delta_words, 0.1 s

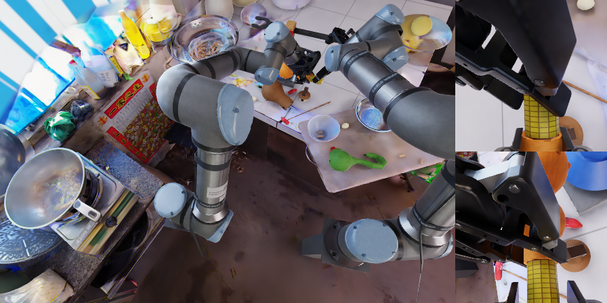R 292 788 675, -48 88 4, 68 34 64, 46. L 262 806 698, 54 84 8, -55 42 -73, 35. Camera 973, -10 91 41, 99 11 0

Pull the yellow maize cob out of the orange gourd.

R left 2 down 4 tipaway 0 close 1 L right 0 close 34
